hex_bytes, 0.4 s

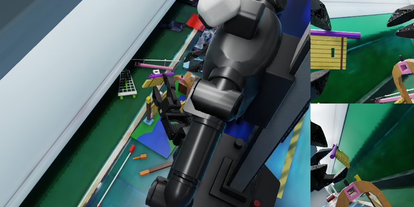R 138 993 873, -85 -5 -52, 26 82 -51, 31. L 16 982 782, -28 -1 96, -45 88 -12, 72. Camera 1265, 0 83 56, 100 0 0

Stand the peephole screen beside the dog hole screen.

75782F8A68B28FAA97A838007FA7FF80080080056F
